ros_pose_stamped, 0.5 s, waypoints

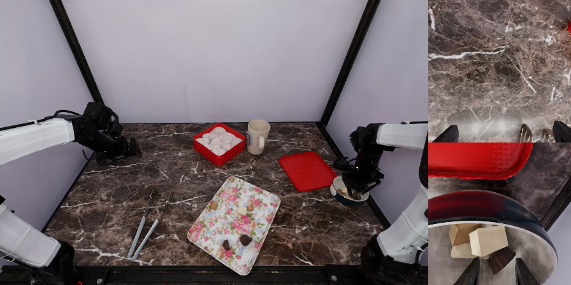R 256 -488 50, -10 -16 -98, 31 -94 12, 38. L 352 319 133, 41 -22 -89, 11 -95 28, 95. Camera -171 -3 652, 76 1 -65, 0 -100 -1
right_pose: {position: {x: 0.2558, y: -0.4877, z: 0.0503}, orientation: {x: 0.984, y: 0.152, z: -0.060, w: 0.073}}
right_gripper: {position: 0.0381}
left_pose: {position: {x: 0.3516, y: 0.3189, z: 0.1330}, orientation: {x: 0.967, y: 0.085, z: 0.201, w: 0.129}}
left_gripper: {position: 0.0954}

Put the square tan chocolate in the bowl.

right_pose: {position: {x: 0.2909, y: -0.4013, z: 0.1153}, orientation: {x: 0.972, y: 0.229, z: -0.039, w: 0.036}}
right_gripper: {position: 0.0372}
left_pose: {position: {x: 0.3518, y: 0.3187, z: 0.1333}, orientation: {x: 0.967, y: 0.084, z: 0.201, w: 0.129}}
